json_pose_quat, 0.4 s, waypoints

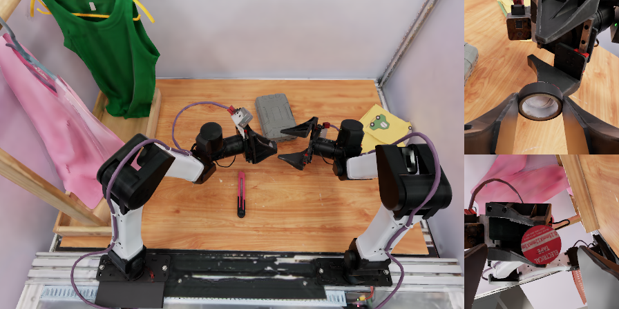R 342 -124 140, 41 90 -16, -40 2 -92, 87. L 332 -82 146, 32 -95 -1, -87 -30 40, 41. Camera -118 11 854, 51 3 -86, 2 -100 -2
{"right": {"position": [0.342, -0.124, 0.140], "rotation": [0.647, -0.701, 0.300, -0.014], "gripper": 0.087}, "left": {"position": [0.332, -0.082, 0.146], "rotation": [0.519, 0.649, -0.287, 0.476], "gripper": 0.041}}

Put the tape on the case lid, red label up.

{"right": {"position": [0.336, -0.099, 0.137], "rotation": [0.642, -0.704, 0.304, -0.006], "gripper": 0.088}, "left": {"rotation": [0.520, 0.649, -0.287, 0.476], "gripper": 0.000}}
